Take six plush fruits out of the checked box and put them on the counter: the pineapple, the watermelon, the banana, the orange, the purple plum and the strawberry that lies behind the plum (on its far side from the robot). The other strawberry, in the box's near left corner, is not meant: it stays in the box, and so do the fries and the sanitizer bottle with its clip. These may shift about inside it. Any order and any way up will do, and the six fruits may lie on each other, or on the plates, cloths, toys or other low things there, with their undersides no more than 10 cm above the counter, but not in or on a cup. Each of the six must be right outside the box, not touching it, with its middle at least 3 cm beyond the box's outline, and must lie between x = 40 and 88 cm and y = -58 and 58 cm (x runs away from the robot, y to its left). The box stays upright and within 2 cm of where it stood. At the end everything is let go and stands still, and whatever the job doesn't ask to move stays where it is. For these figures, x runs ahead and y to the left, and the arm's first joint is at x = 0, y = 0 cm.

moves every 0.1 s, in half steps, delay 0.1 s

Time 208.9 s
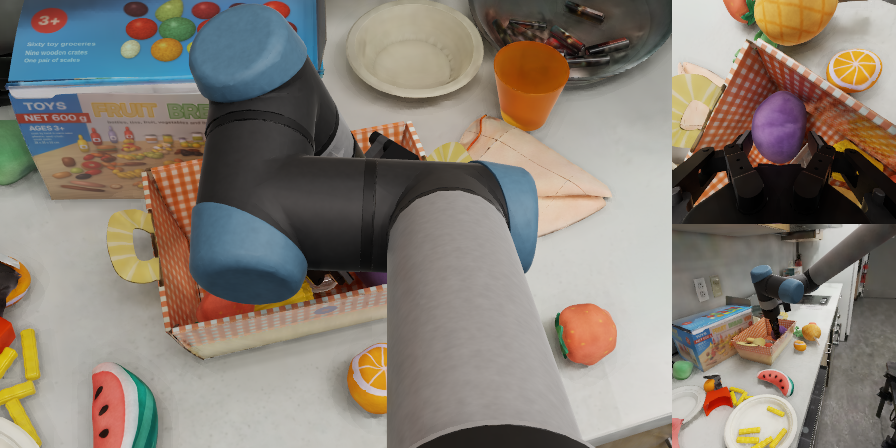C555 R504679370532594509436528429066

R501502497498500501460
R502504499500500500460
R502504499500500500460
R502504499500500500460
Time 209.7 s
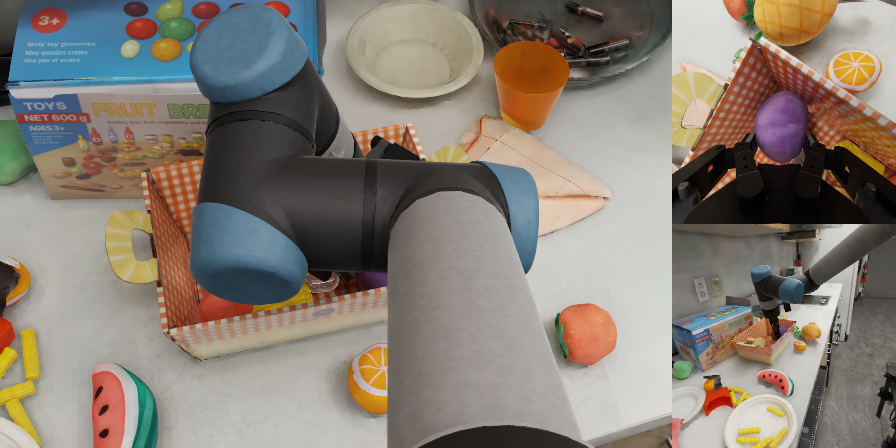C555 R504679370532594509436528428052

hold
R500486500
R500470500
R500424500
R503390501
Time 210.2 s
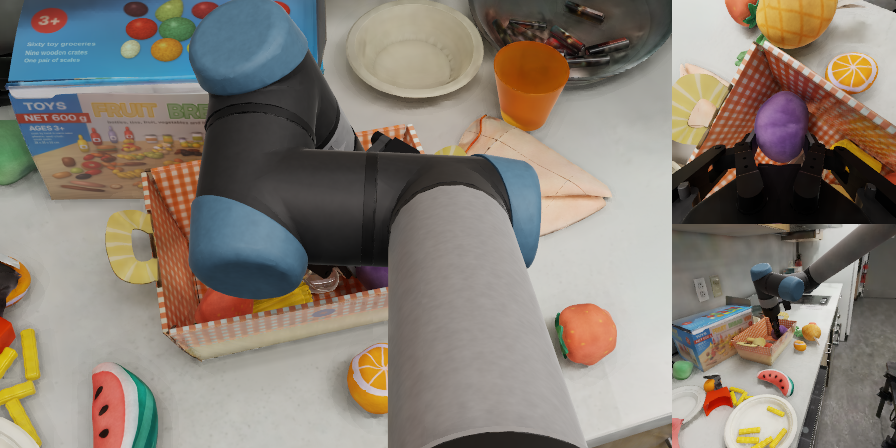C555 R504675369532595508436527428052

R515354503502500504490
R527348503500500504490
R568372504499500507490
R599406505499500507490
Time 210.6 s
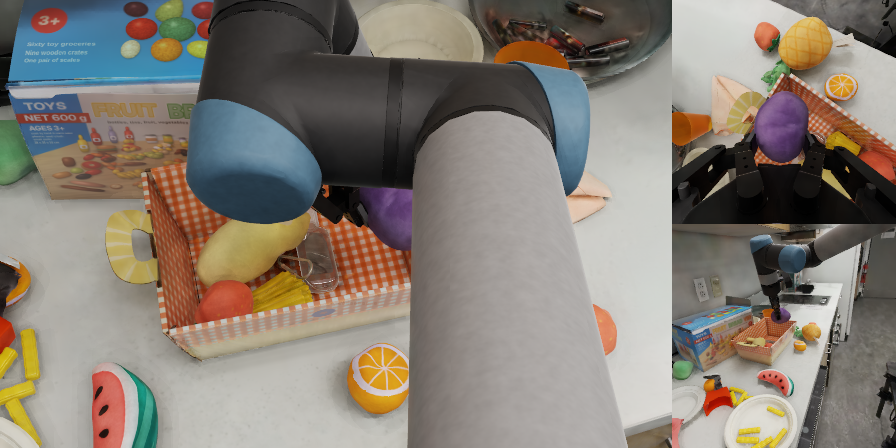C555 R508651370529595507435525428052

R634462504500500509490
R644494505499500507490
R651534504498500508490
R644550505498500508490
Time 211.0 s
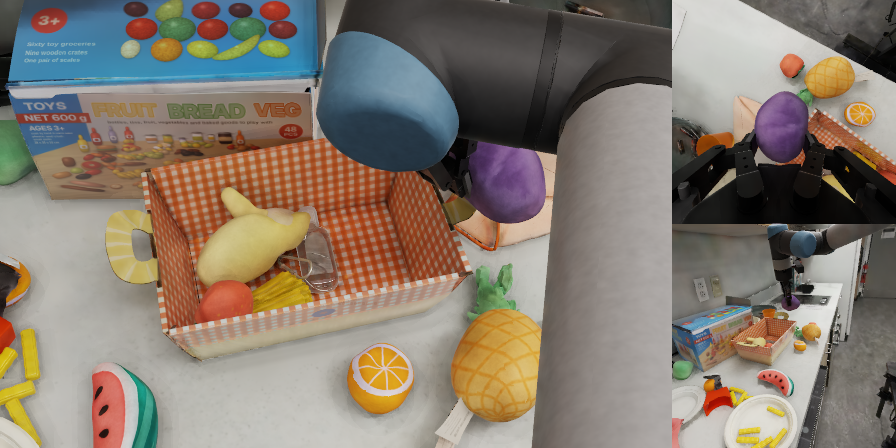C555 R534649370524597506434521428052

R633574505499500507490
R623588503499500507490
R599606502
R582612503
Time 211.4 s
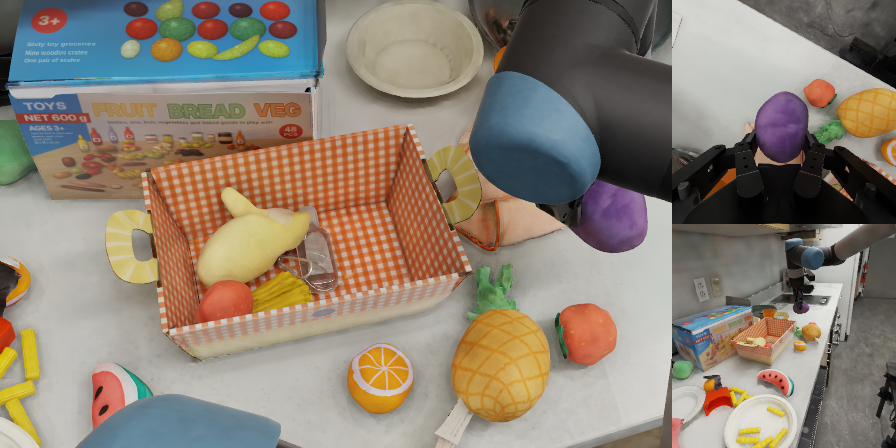C555 R556664371520598505433517428052

R547598502
R526578502
R507548501
R503532501
